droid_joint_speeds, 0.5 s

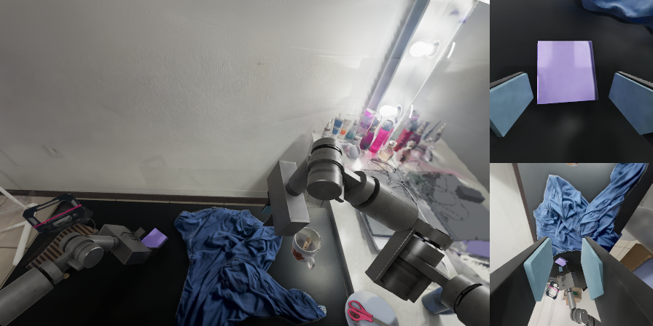R joints 149 -101 32 84 48 -102 -20, 407 -76 274, 12 26 -96, -99 -6 -14, 30. L joints -94 -74 123 -82 -21 48 10, 457 340 7, 39 -31 -87, -60 -80 1, 82. Torso joints 145. Base. Camera 78 -1 821, 69 -2 -72, -1 -100 1

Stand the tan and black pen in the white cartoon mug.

[0.00, 0.00, 0.00, 0.00, 0.00, 0.00, 0.00, 0.64, 0.11, 0.24, -0.08, -0.72, -0.01, 0.45, -0.20, 0.00, 0.000, 0.000, 0.000, -0.003]
